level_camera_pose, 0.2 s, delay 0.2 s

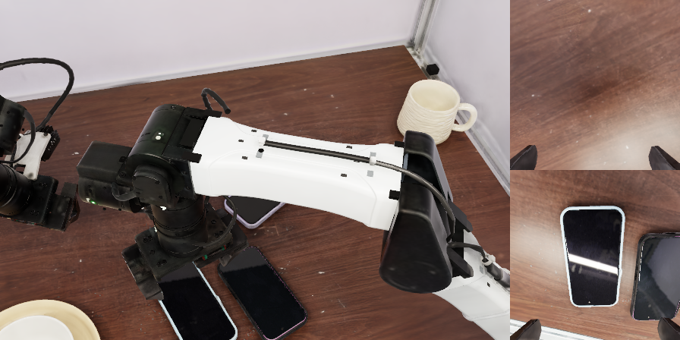R -88 596 324, -2 100 -1, 85 2 53, 92. L -319 617 447, 9 91 41, 98 0 -21, 92. Camera 705, 0 76 64, 100 0 0
R478649331498600499585502553092 L420654362509591541598500479092

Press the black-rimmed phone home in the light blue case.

R478650331499600499585501553093 L420654362509591541598500479093
